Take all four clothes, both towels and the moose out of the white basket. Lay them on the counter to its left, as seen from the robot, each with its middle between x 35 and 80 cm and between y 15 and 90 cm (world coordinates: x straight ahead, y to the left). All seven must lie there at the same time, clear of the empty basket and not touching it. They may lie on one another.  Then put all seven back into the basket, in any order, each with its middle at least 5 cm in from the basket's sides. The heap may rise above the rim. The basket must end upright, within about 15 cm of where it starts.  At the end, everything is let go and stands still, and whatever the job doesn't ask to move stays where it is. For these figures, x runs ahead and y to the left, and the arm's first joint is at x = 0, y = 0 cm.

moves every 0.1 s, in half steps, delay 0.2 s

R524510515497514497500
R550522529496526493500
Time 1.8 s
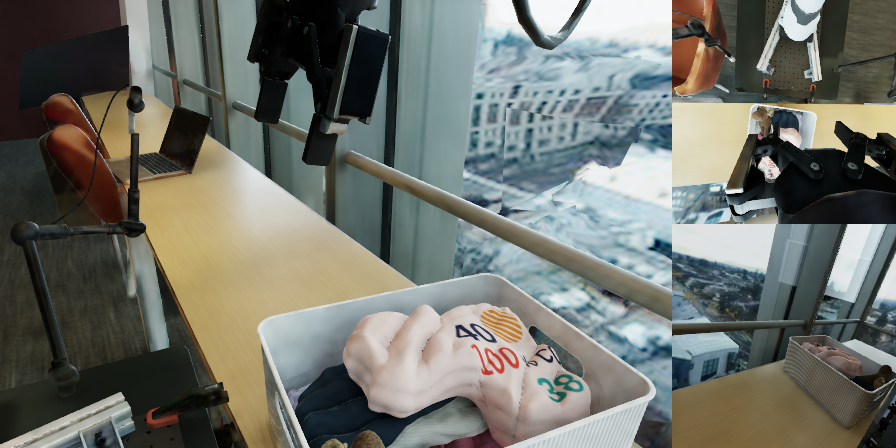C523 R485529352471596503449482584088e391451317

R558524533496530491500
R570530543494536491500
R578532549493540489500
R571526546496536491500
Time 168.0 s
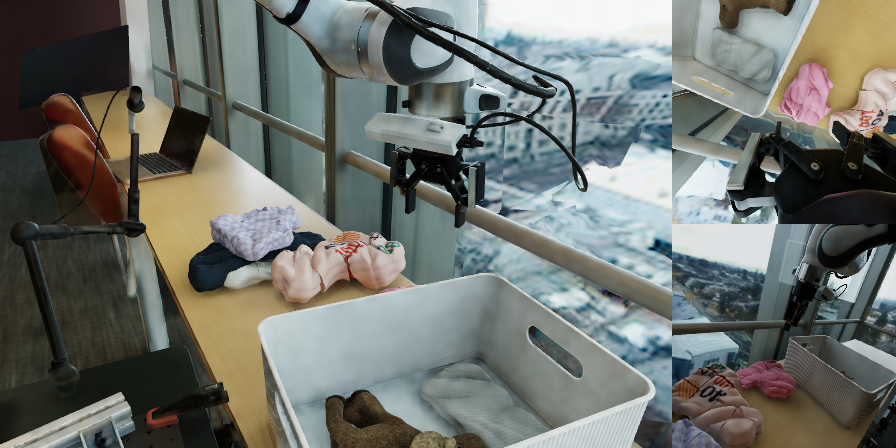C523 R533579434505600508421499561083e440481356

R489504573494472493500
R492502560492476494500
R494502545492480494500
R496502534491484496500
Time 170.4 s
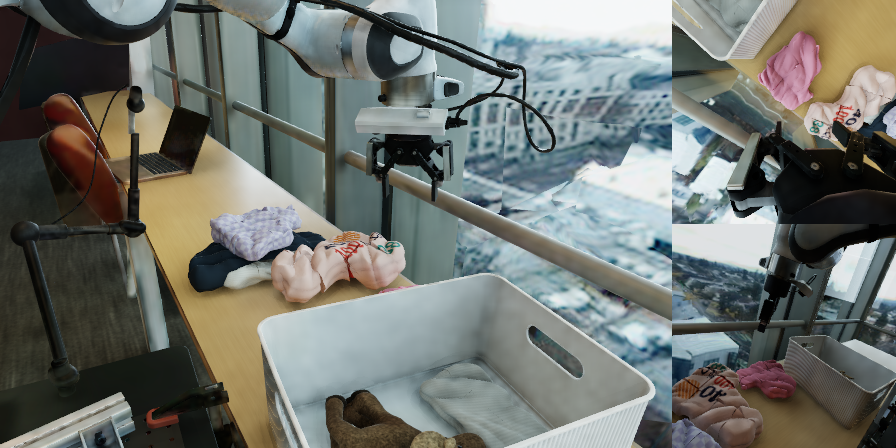C523 R527579458508599508406504535083e441493367

hold
hold
R495528489498502500500
R491556480497502503500
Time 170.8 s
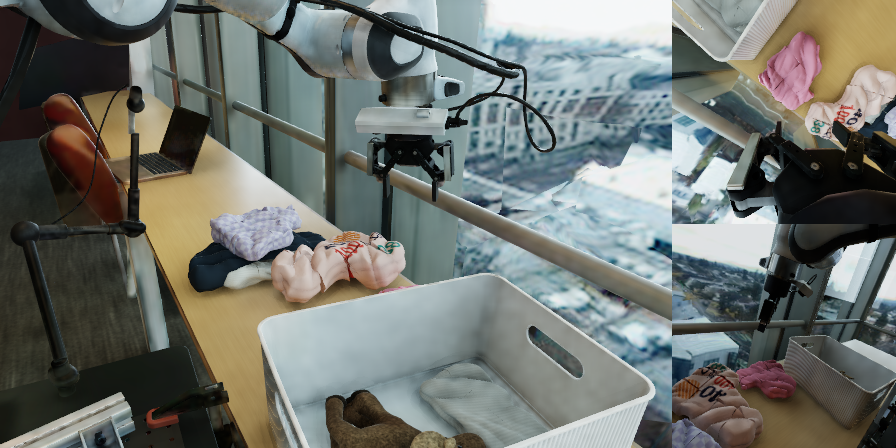C523 R527579458508599508407504536083e441493367

R489582470495502505500
R487596464495500505500
R488598466495500505500
R488596466497500505500
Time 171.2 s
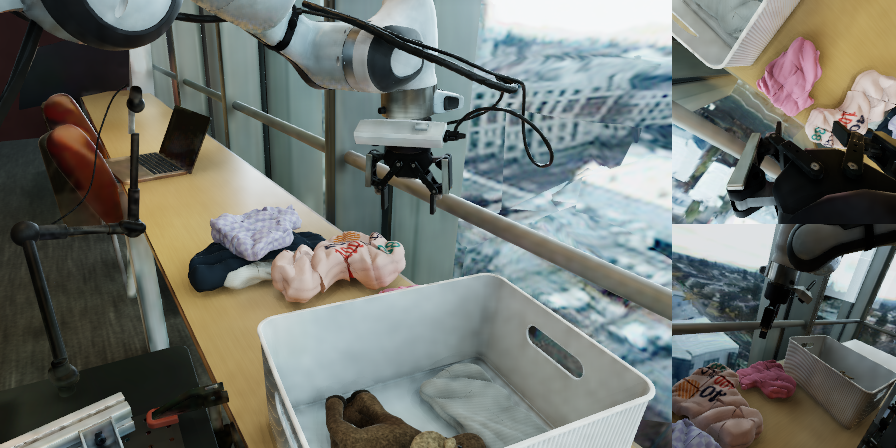C523 R526586455505600505407503537083e441494367

R488594468497500505500
R490592469499500504500
R491592471499500504500
R494594477
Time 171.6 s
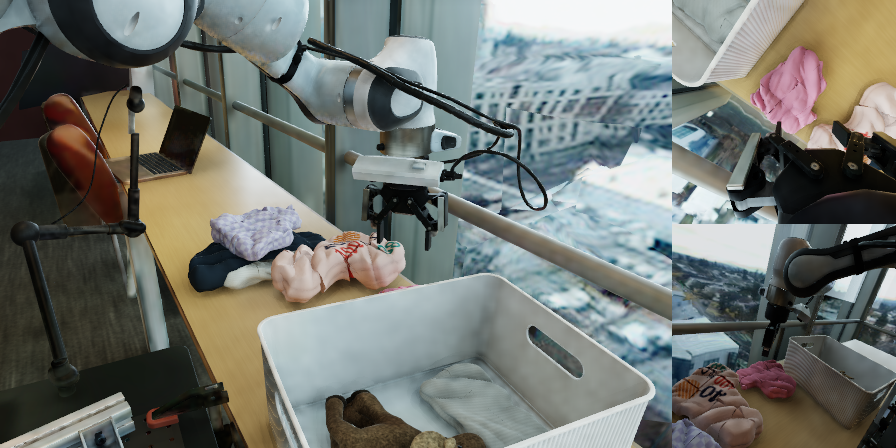C523 R524601450502600500407502537083e443498368

R498596484
R500594490
R501578494
R501564498
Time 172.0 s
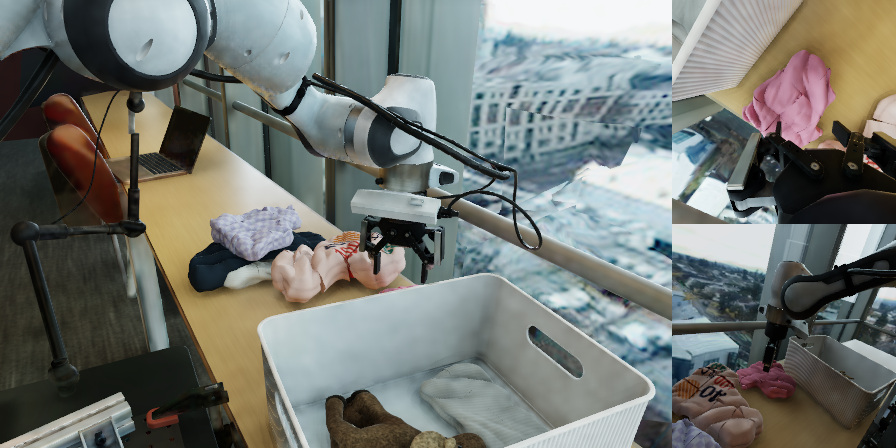C523 R523615446500600498407500538083e445503369

R502544501
R505534503
R507524504
R507522504
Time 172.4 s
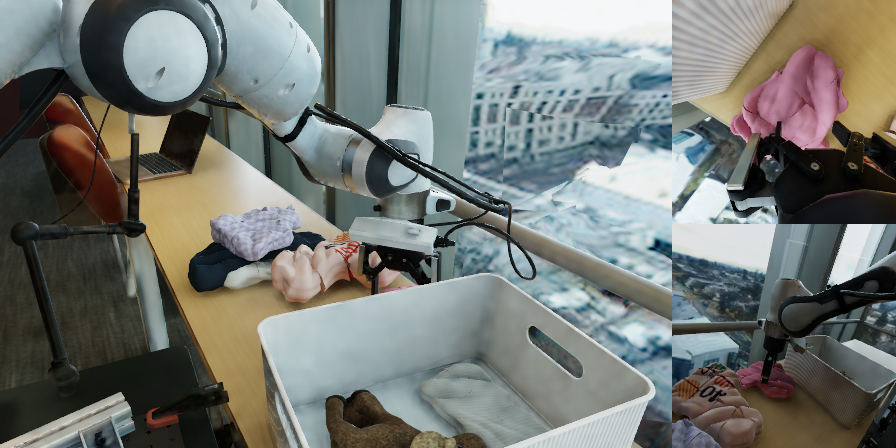C523 R522625445499600498407500538083e446508370

R509514504506500499460
R509510504506500499460
R510504506506500499460
R510502506506500499460
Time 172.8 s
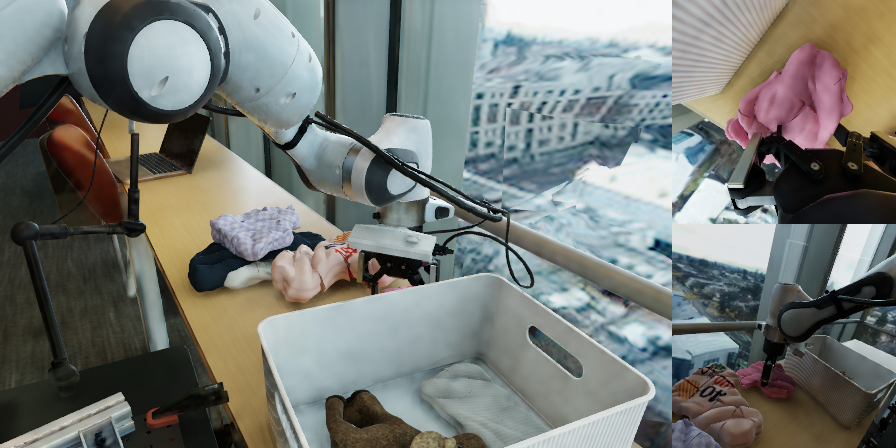C523 R522628445499600498407500538075e447509370

R508502506506500499460
R505502505504500499460
R501502504504498499460
R499502502502498501460
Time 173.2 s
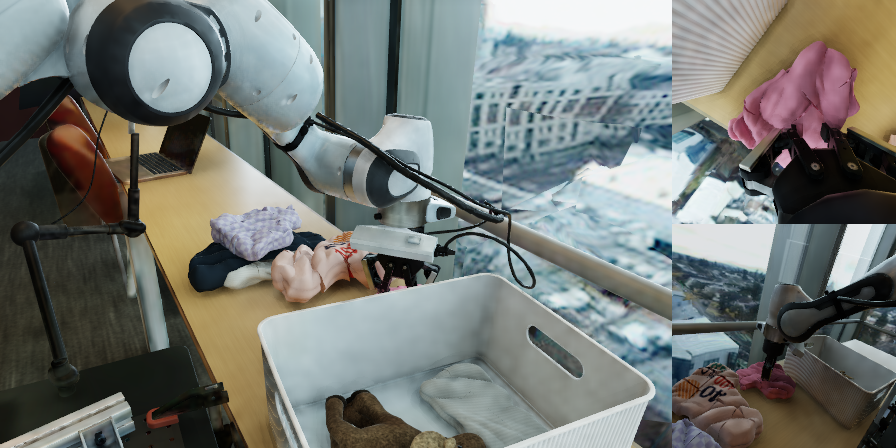C523 R523628445500600499407500538040e447510370

R496502501502498501460
R496502499
hold
hold
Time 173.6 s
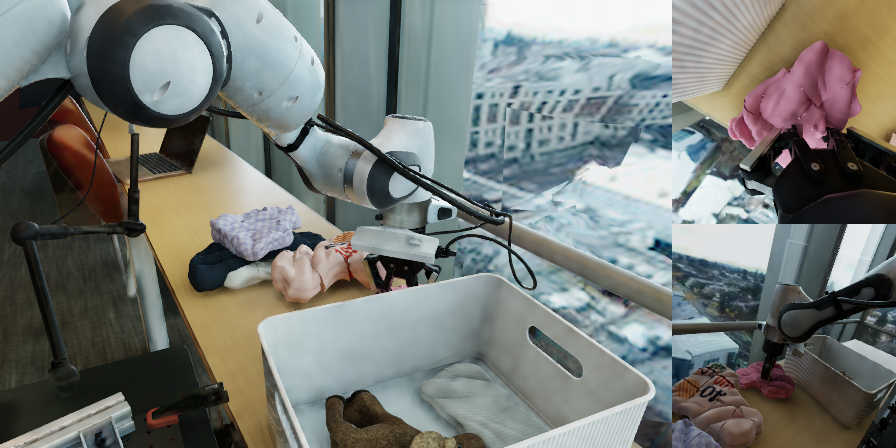C523 R523628446500600500408500538040e447510370

hold
R498452499
R498402499
R497354497
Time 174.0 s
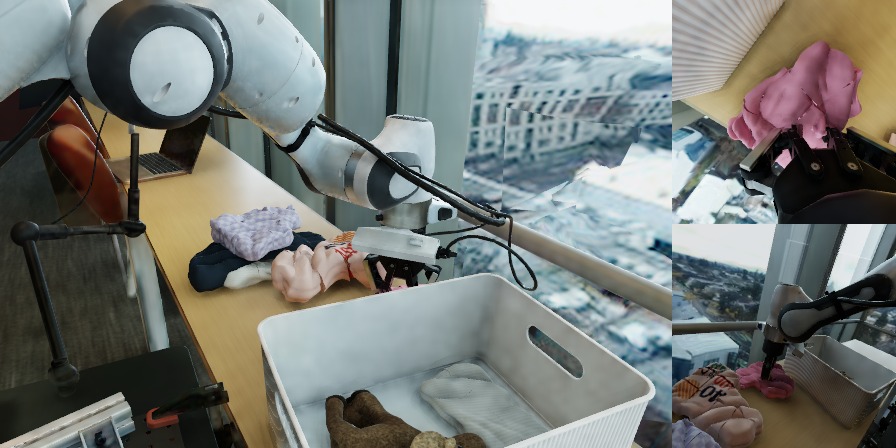C523 R523628446500600500407500537040e447509370

R492320492
R486354483
R479356480495500505490
R478358479495502505490
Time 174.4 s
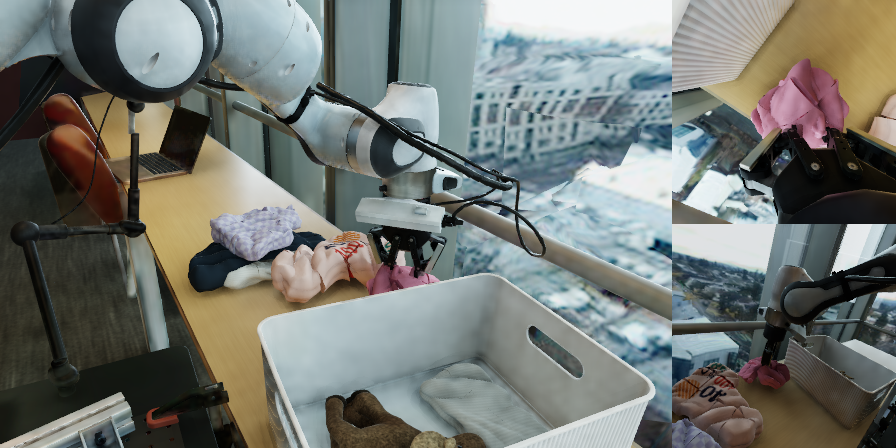C523 R526612448502600502407501537040e446503368

R479344480495502505490
R479328482497502505490
R480316484497502505490
R481314488499502506490
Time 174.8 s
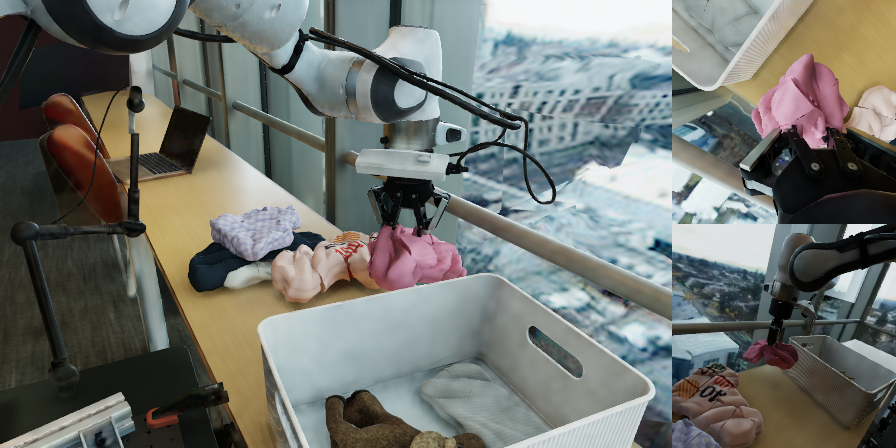C523 R525593448502600501407502537040e442493365

R483344490499502506490
R484374494499502506490
R485424496499500506490
R485460499500500508490
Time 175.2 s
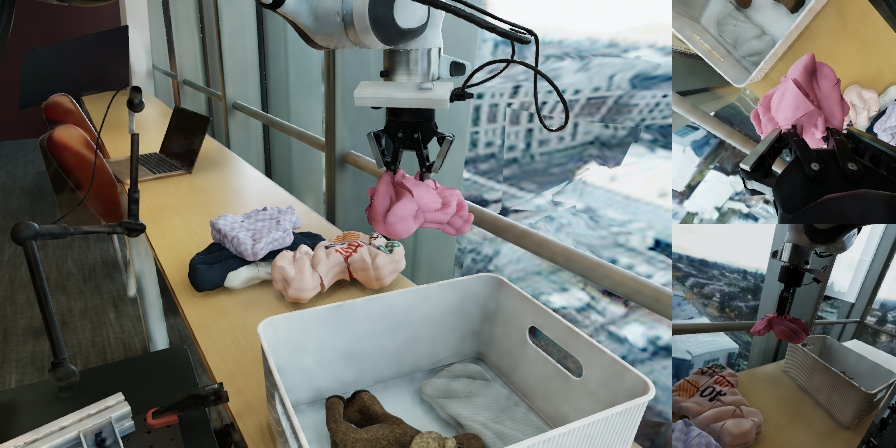C523 R525568446503600500407503537040e439486362

R485482499500500508490
R486488501500502508490
R488488501501502506490
R488488503501502506490
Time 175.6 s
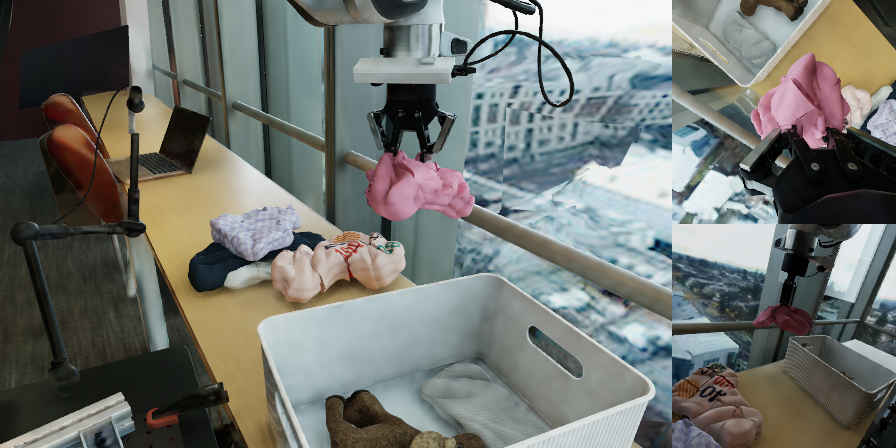C523 R525563446503600500407503537040e438484362

R492488502
R496490501
R498494500
hold
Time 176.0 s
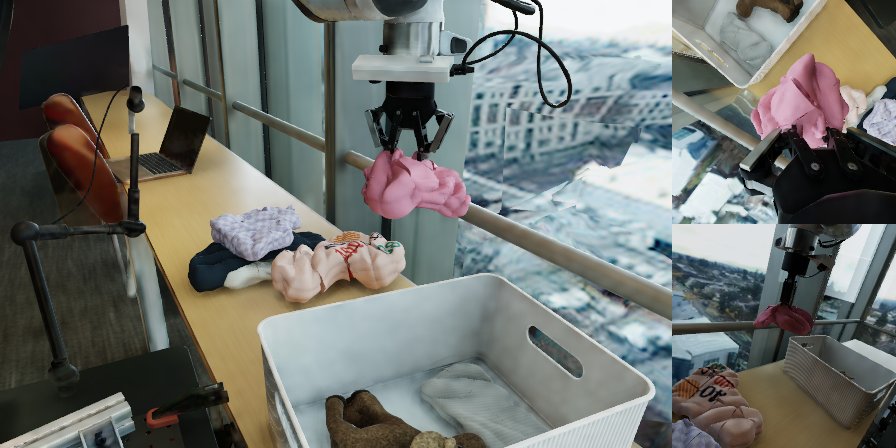C523 R523562446500600500407500537040e438484362

hold
hold
hold
hold
hold
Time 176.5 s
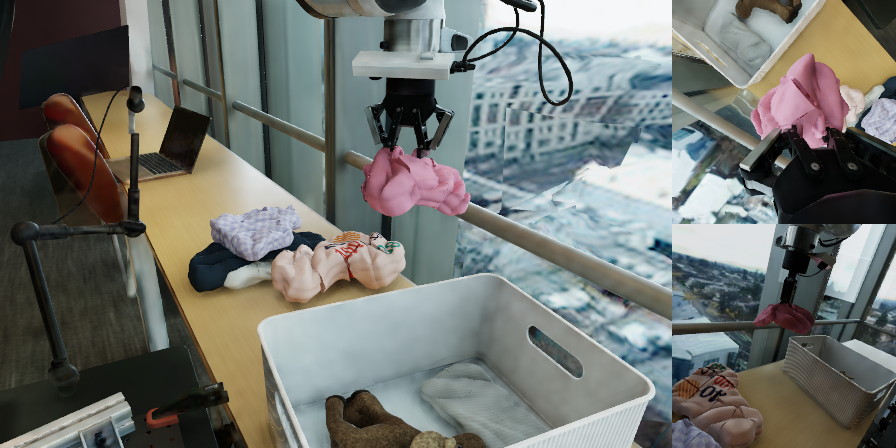C523 R523561446500600500407500538040e438484362

hold
R507502471
R517504442
R523504416
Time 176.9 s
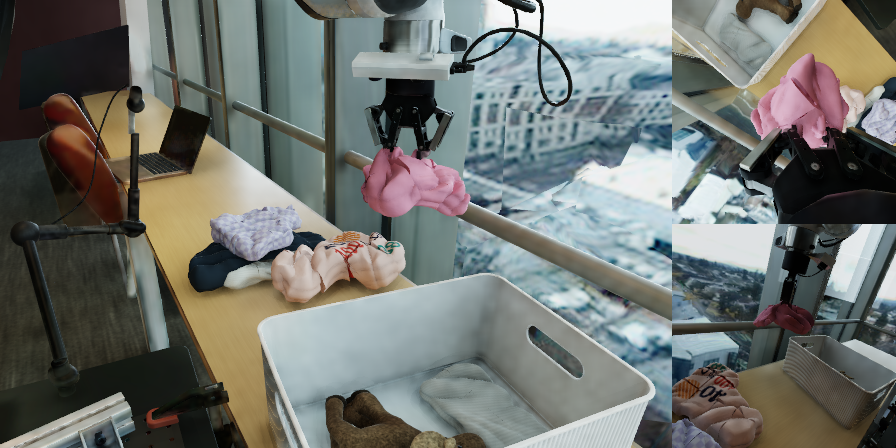C523 R523561446500600500407500537040e438484362

R525502399
R521498394
R515496393
R509498395
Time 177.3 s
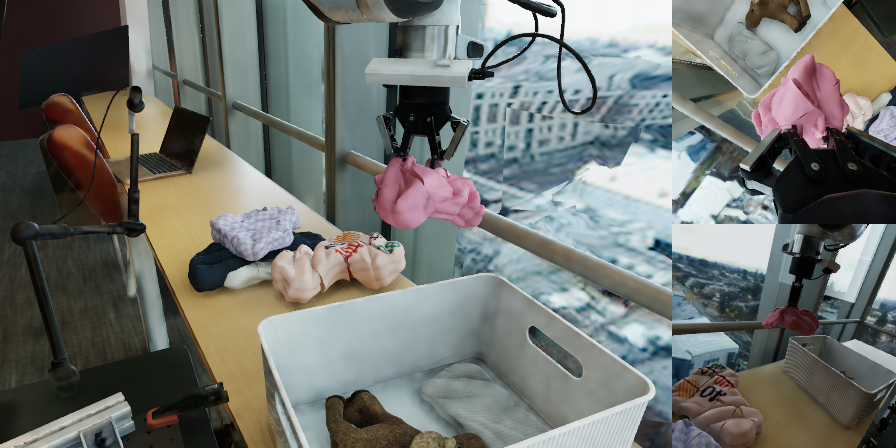C523 R528563436499600499407500538040e438482359

R507498395
R506500398504498499490
R506500398
R506502400
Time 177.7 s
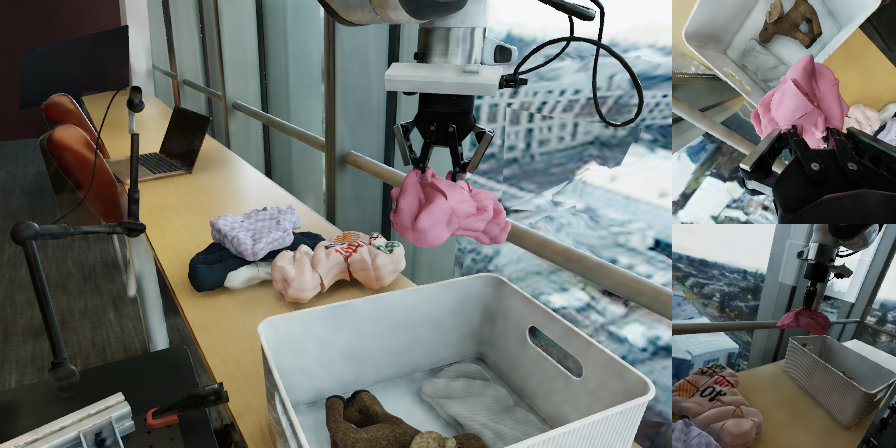C523 R533563421499600499407500538040e438477352

R509502401
R509508403
R507512404503496497490
R508518405503496495490
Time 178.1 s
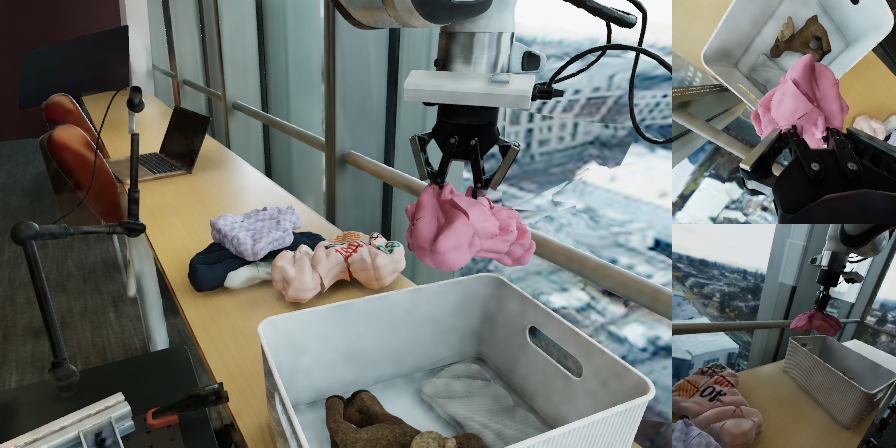C523 R536564406498600499407499538040e437473346

R507530412
R506540416
R504546423
R502558434
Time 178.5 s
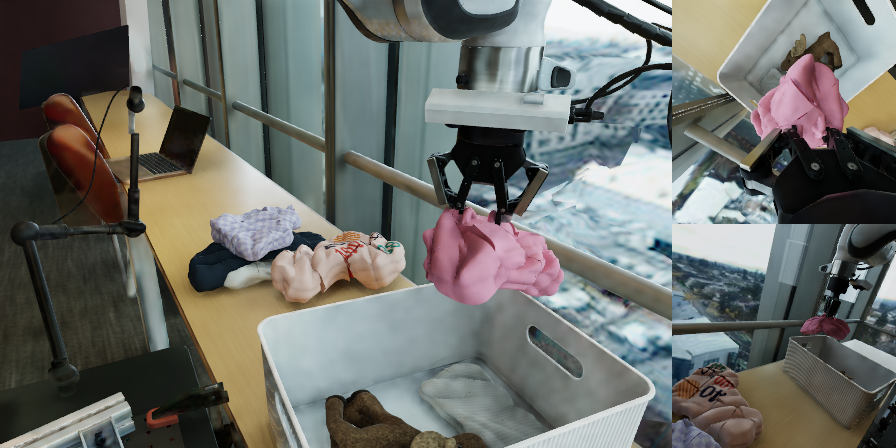C523 R540568392499600499407499537040e437471342

R502566442
R502574450
R502584465
R502592475
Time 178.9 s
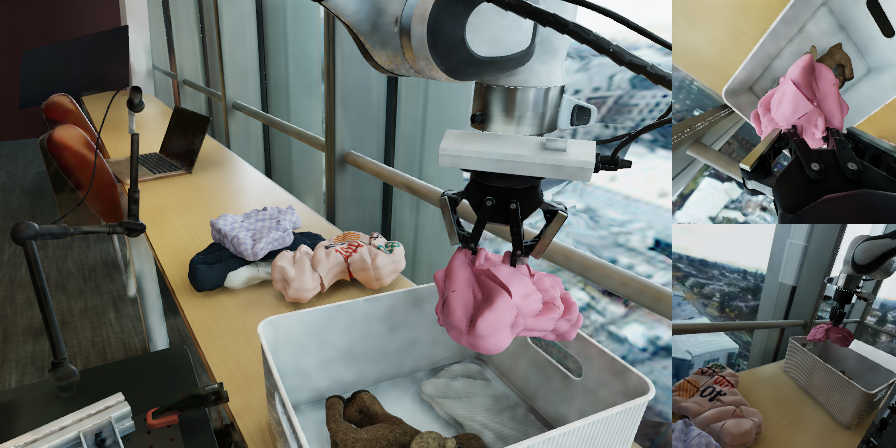C523 R542577381499600499407499537040e438471339

R503598485
R501600494
R501600498
R500596502
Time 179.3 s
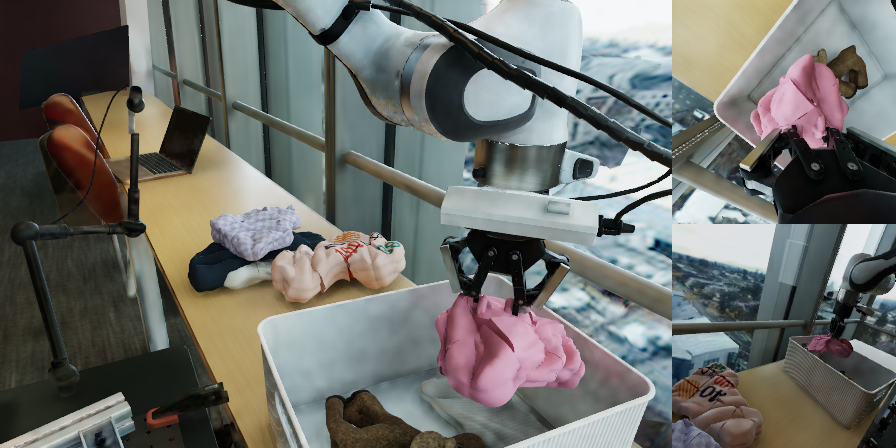C523 R542590376499600498407499537040e441474339

R501570504
R501560504
R503550505
R503546505
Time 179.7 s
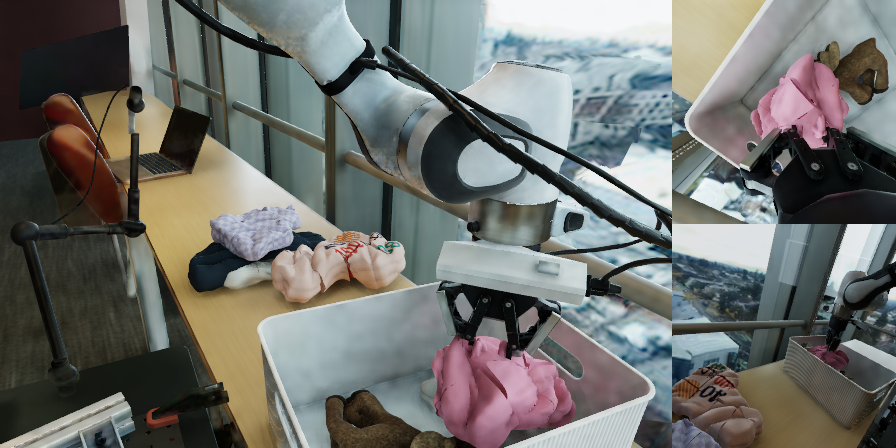C523 R542604376499600498407499536040e446479340

R503544505
R503532505
R503528505
R503524505
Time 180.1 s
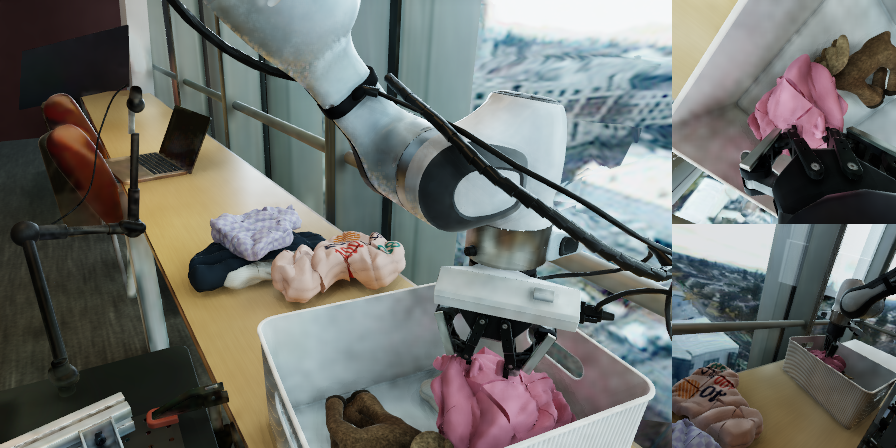C523 R542611376499600498407499536040e448482341

R504522507
R504522507
R504524507
R504524507
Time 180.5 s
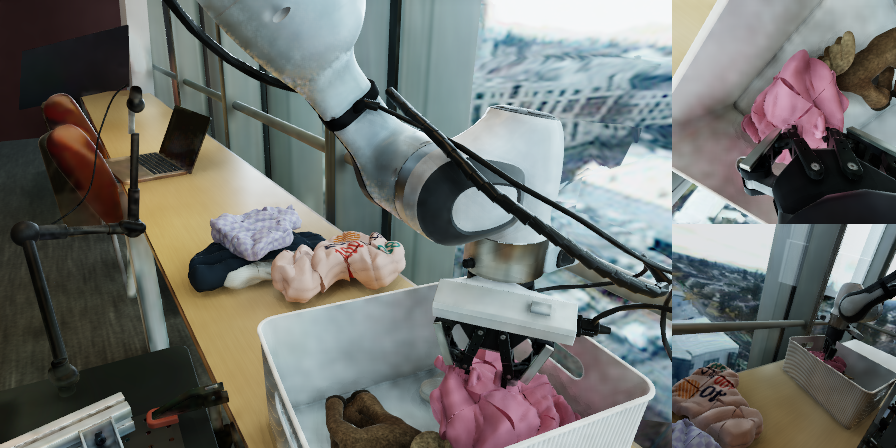C523 R542614375499600499407499536040e449484342

R504522507
R504516507503498497528
R504512507503498497528
R504508507503498497528
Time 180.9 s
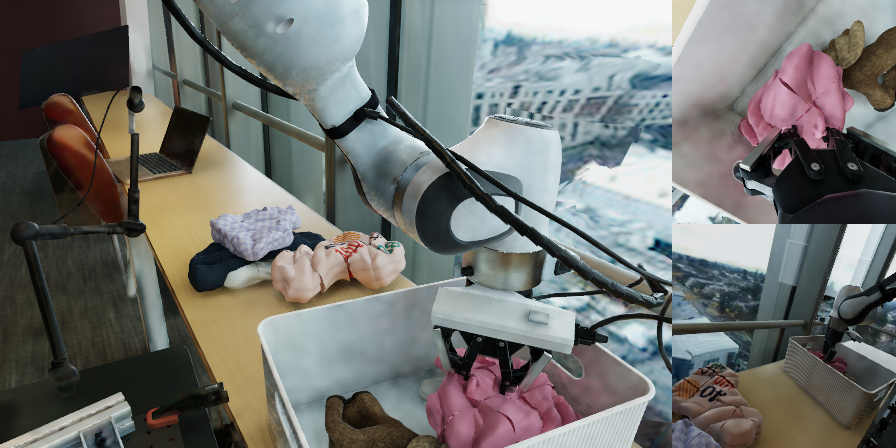C523 R542616375499600499407500536040e450485342

R506506507503498497520
R506504507503498497511
R504504507
R501502506
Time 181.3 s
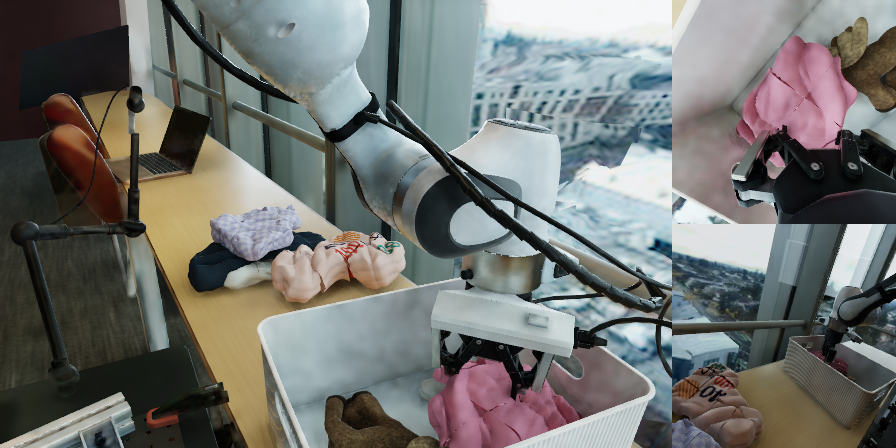C523 R542617375499600499407500536066e450485342

R499502504
hold
hold
hold
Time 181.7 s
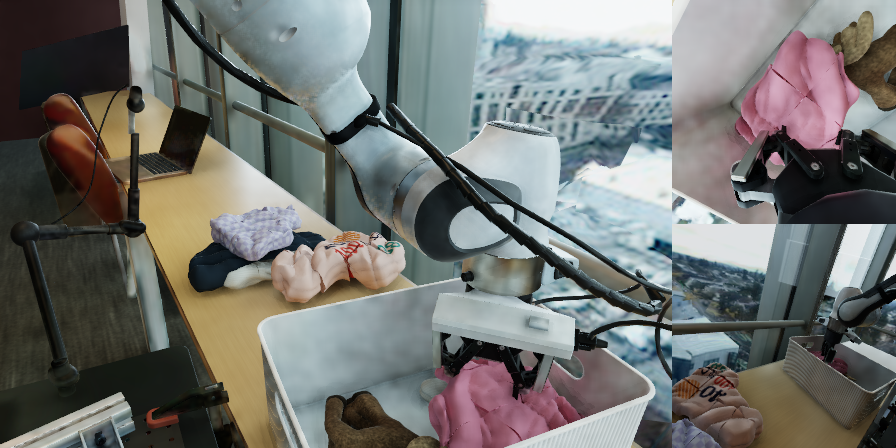C523 R542618376500600500407500536067e451485342

hold
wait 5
R500450498500500500519
R500400498500500500519
R498352499500500500516
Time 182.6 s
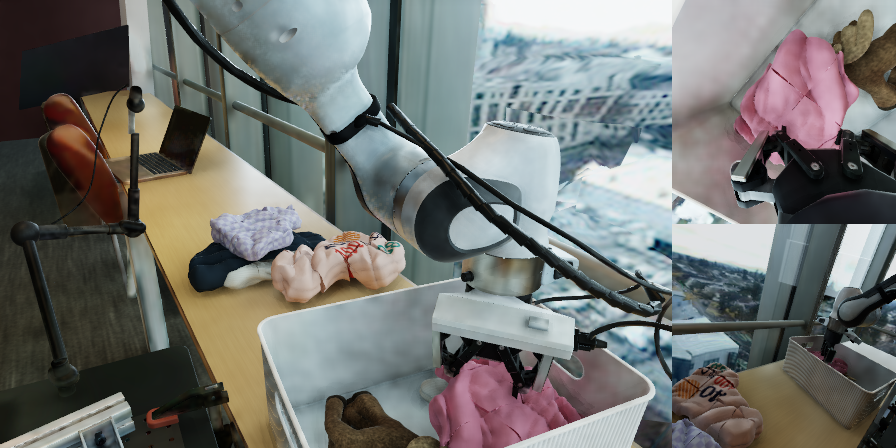C523 R542617376500600500407500536068e450485341

R489320498499500502507
R483358496
R469364510
R459372525
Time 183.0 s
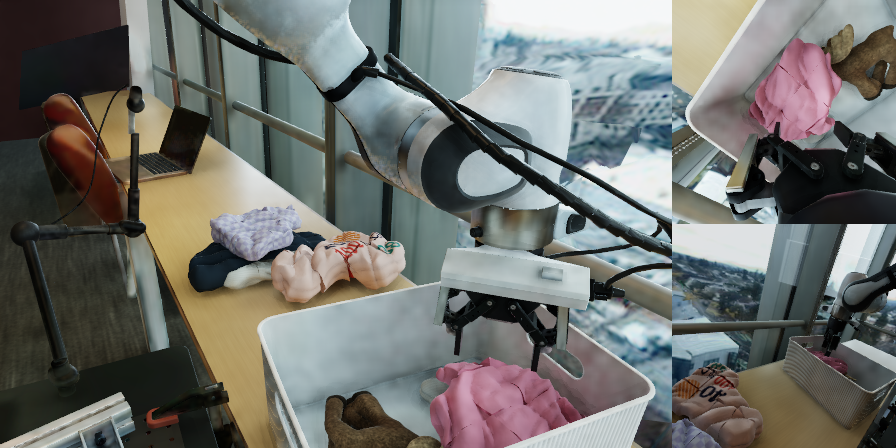C523 R545601377502600501407502536086e446479340

R441384552498502507500
R427388573497502505500
R424416584499500502500
R422442585502496501500
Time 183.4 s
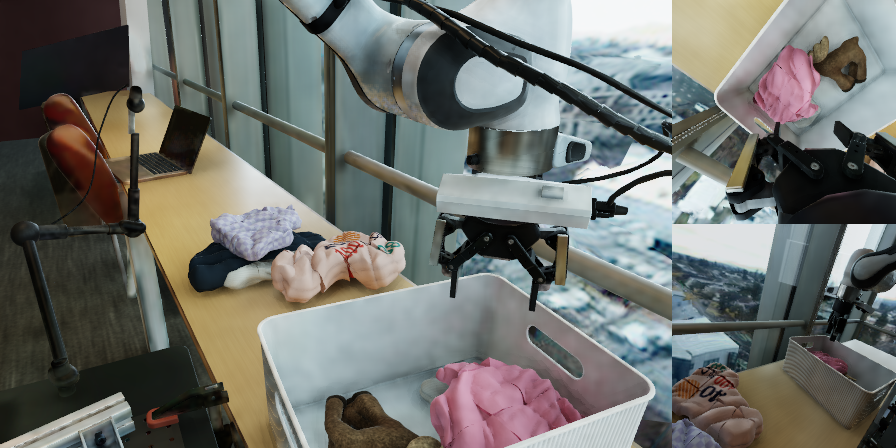C523 R541583382502600502406501534086e438471338

R423466574502494500500
R426482567502496501500
R428488567502498500500
R433488572504500499500
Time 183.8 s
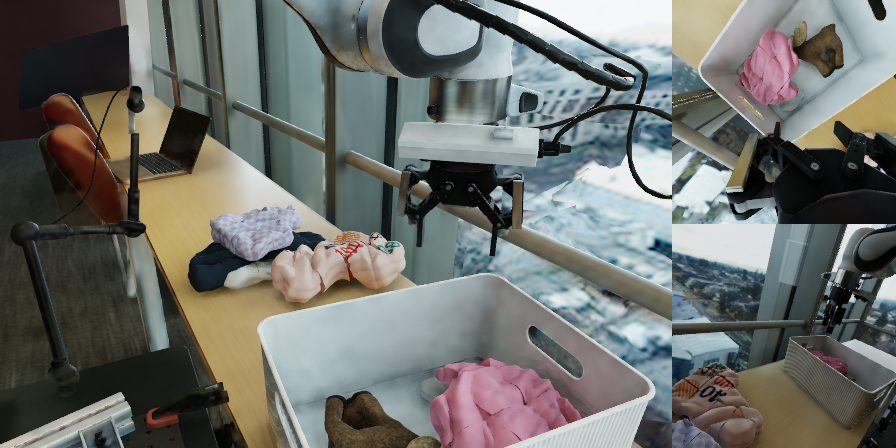C523 R532574396502600503405501530086e432467340

R432488576503500497500
R432488576503500497500
R434488576503500497500
R436488573503500497500
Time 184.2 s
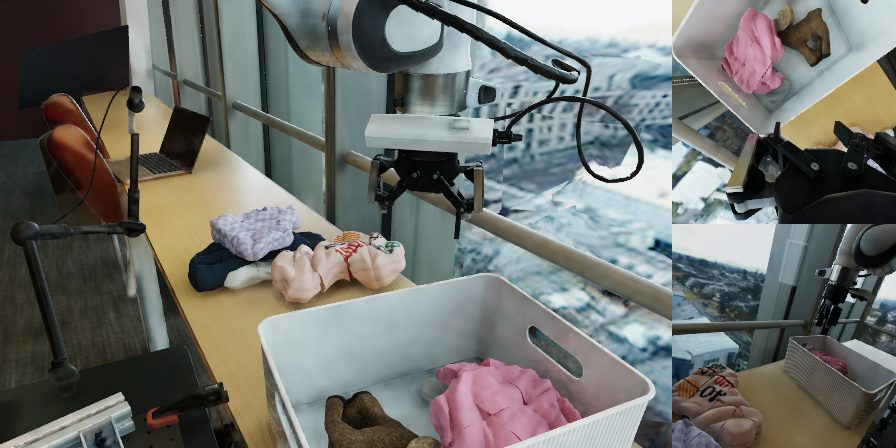C523 R524574408502600505404500527086e429466342

R436488573503500497500
R438488573503500497500
R438488573
R438488573503500497500
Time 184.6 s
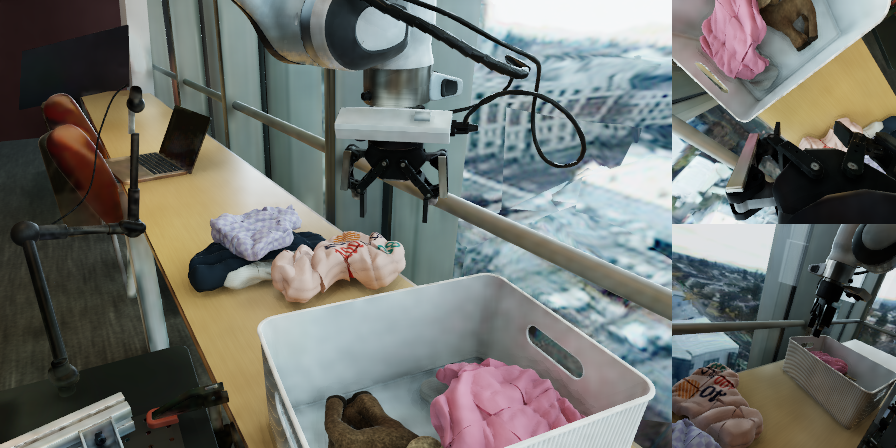C523 R515573420502600507403501524086e427465345

R439488572
R442488574503498495500
R442490574
R444490575503500497500
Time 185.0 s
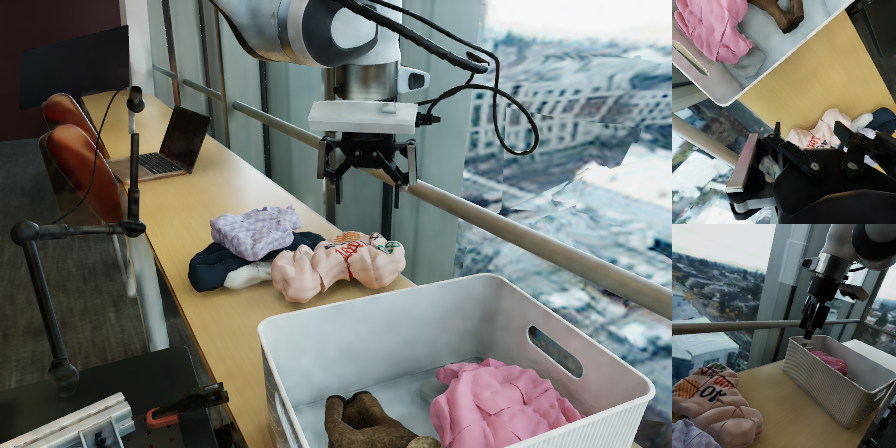C523 R506573433503599510402501522086e425465347

R445492577503500497500
R448492581503500497500
R450494582501500498500
R453496588501500498500
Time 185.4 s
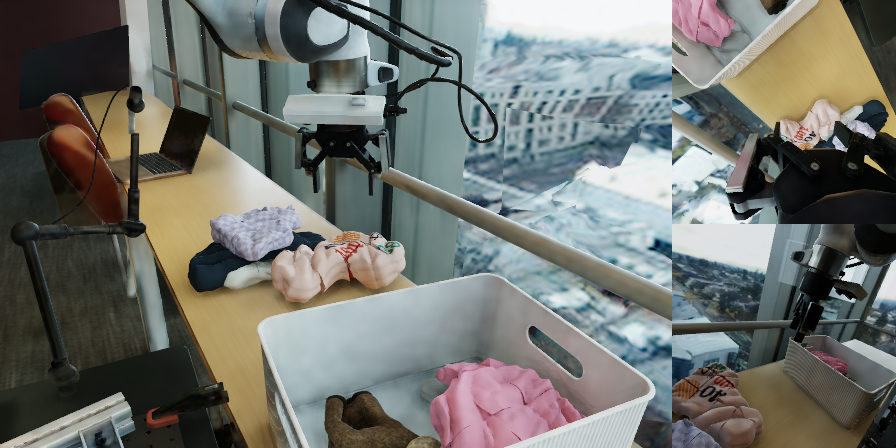C523 R498572443504599512402501519086e423465350

R454498589503498497500
R456498591
R456500591503500497500
R454498591503500497500
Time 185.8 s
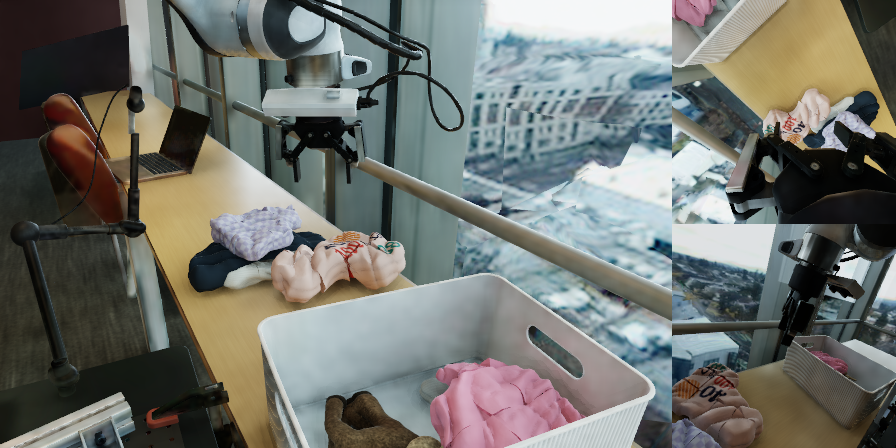C523 R488571455505599514401502516086e421466354

R454498591
R454498591503500497500
R455498593503500497500
R454500591501498498500
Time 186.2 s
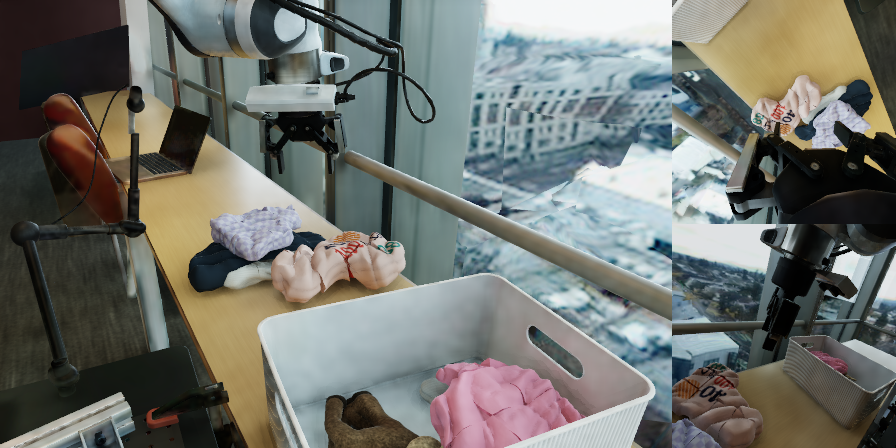C523 R480570468506599516401503514086e420469358

R455500593502498500500
R452500592502500500500
R452500590502500500500
R451500588
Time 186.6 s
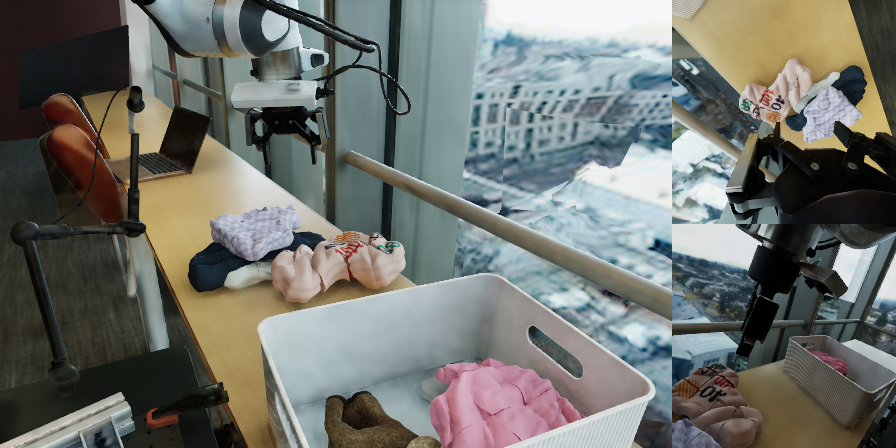C523 R472570480506598519401504510086e420472364

R451500588500500498500
R451500588
R468500563
R471502557496502499500
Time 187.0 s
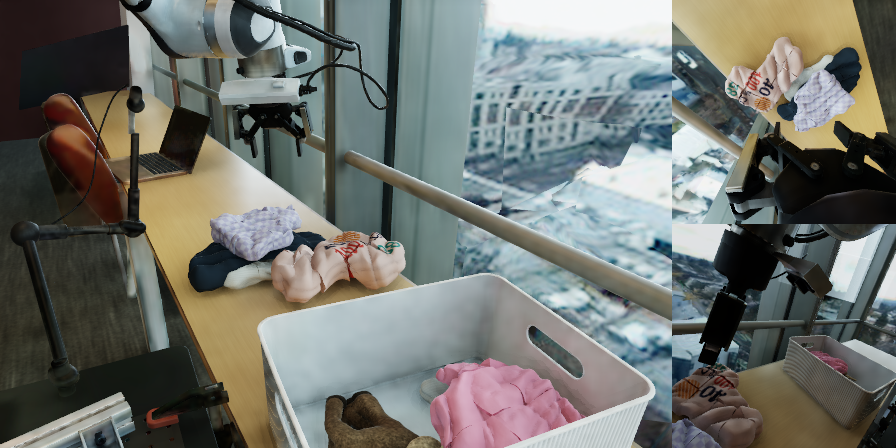C523 R464569493507597522400505508086e419477370

R477502551498500499500
R477500549
R480500538
R481502533
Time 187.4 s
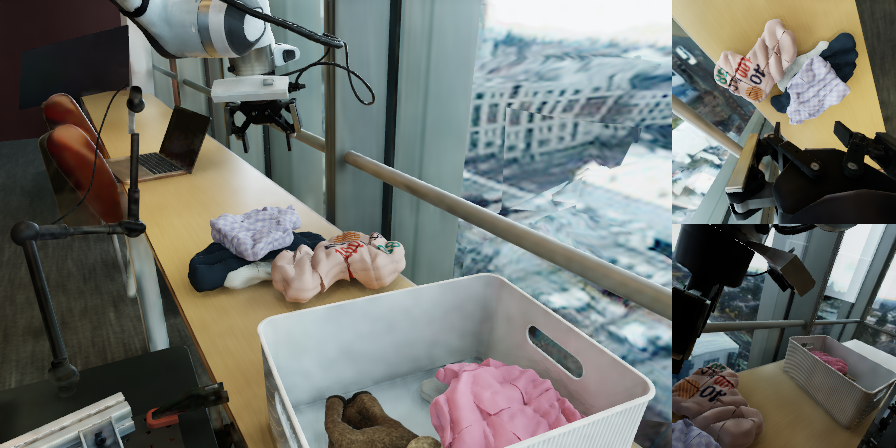C523 R459569502507597523400506506086e418481375

R484502529
R485502524
R487502522496504499500
R488502519
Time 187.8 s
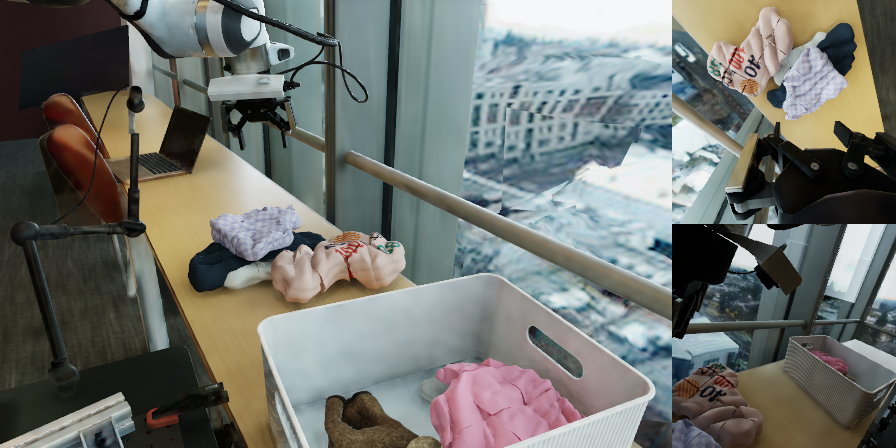C523 R456569507507597524400506505086e417485378

R488502517
R488502517
R489502515496502499500
R492502510
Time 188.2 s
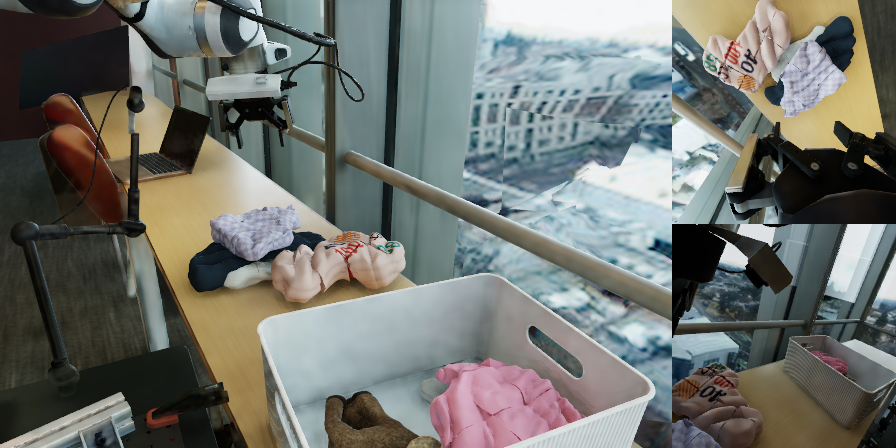C523 R454569510507597524400506505086e417487380

R495502503494504499500
R496502501494504499500
R498502499494504499500
hold
